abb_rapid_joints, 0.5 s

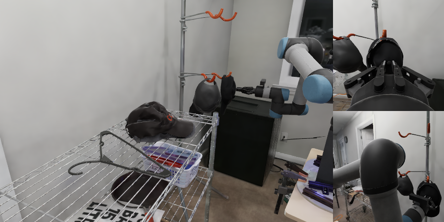R joints -236 -19 98 -259 -23 0, 621 -266 23, 98 20 0, 20 -98 0, 19. Camera 38 1210 406, 60 -72 -34, -77 -64 0
MoveAbsJ [-235.6,-18.5,97.8,-259.5,-22.6,0.0], vmax, fine, tool0;
g_MoveTo 18.9;

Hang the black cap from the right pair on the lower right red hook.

MoveAbsJ [-235.0,-17.6,96.8,-259.4,-23.2,0.0], vmax, fine, tool0;
g_MoveTo 0.1;
